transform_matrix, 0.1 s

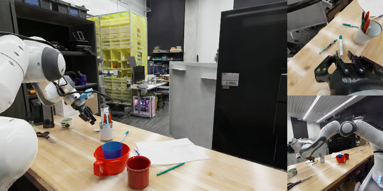R 647 416 70, 39 -43 -81, -81 -58 -9, 40. Camera -38 -386 442, 82 53 -21, 54 -84 -1
matrix: 0.434 -0.810 0.393 0.647 -0.693 -0.579 -0.430 0.416 0.576 -0.086 -0.813 0.070; gripper: 0.040

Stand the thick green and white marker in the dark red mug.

matrix: 0.442 -0.808 0.391 0.652 -0.693 -0.584 -0.423 0.404 0.570 -0.084 -0.817 0.047
